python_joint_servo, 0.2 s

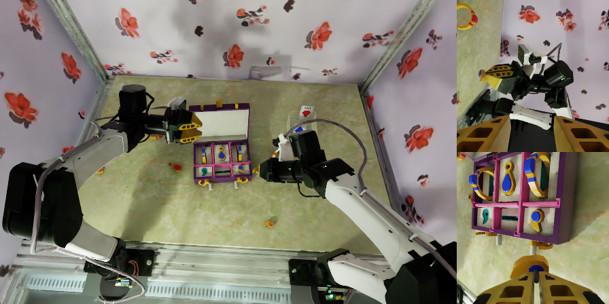R joints 23 76 49 -30 -26 25, 268 -112 126, 28 59 -76, 20 -81 -56, 2. L joints -10 95 61 5 80 -70, 337 84 236, 0 -100 -9, 17 -9 98, 32. Camera -21 -15 784, 47 2 -88, 6 -100 1
right.servo_j([0.403, 1.318, 0.856, -0.529, -0.448, 0.428])
right.gripper.move(0.002)
left.servo_j([-0.179, 1.656, 1.059, 0.079, 1.398, -1.214])
left.gripper.move(0.032)

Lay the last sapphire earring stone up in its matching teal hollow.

right.servo_j([0.413, 1.329, 0.770, 0.023, -0.701, 0.248])
right.gripper.move(0.000)
left.servo_j([-0.179, 1.656, 1.059, 0.077, 1.398, -1.214])
